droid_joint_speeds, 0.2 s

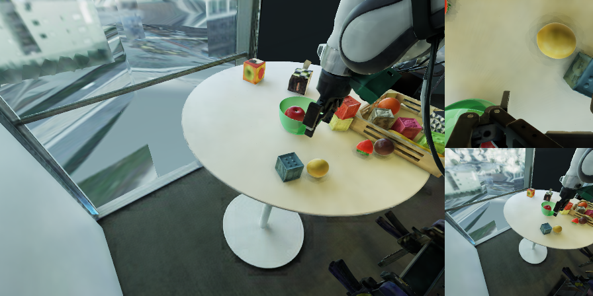R joints -1 11 -3 -127 3 137 -12, 542 -24 127, -3 2 -100, -14 99 2, 85. Camera 312 441 511, 59 -39 -71, -56 -83 -1

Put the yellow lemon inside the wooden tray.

[0.04, -0.08, 0.05, -0.29, -0.02, 0.20, 0.03, 0.03]
